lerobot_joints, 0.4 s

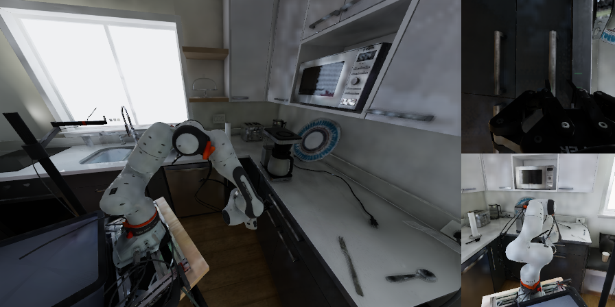R joints -29 39 -6 -122 152 126 -69, 598 -326 -52, 92 -17 -35, 31 -20 93, 30. Camera 14 -583 619, 61 65 -45, 73 -69 0
{"j1.pos": -28.8, "j2.pos": 38.9, "j3.pos": -5.7, "j4.pos": -121.7, "j5.pos": 152.0, "j6.pos": 126.4, "j7.pos": -69.4, "grip.pos": 35}

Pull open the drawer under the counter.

{"j1.pos": -27.6, "j2.pos": 46.3, "j3.pos": -4.9, "j4.pos": -110.4, "j5.pos": 153.2, "j6.pos": 130.8, "j7.pos": -68.0, "grip.pos": 35}
